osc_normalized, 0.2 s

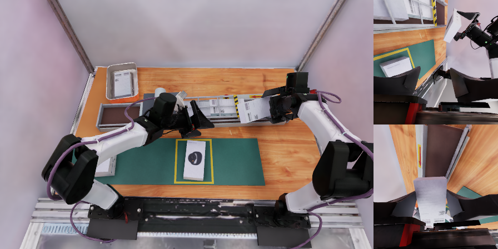R 407 -278 135, 57 -3 -82, -80 -27 -54, 79. L 277 -17 165, 36 -82 -45, -6 -50 86, 86. Camera -111 20 855, 50 4 -86, 5 -100 -2

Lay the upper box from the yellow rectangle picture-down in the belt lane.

[0.035, -0.090, -0.031, -0.127, 0.170, -0.093, -0.55, -0.071, 0.074, -0.058, 0.147, -0.022, 0.027, -1.00]
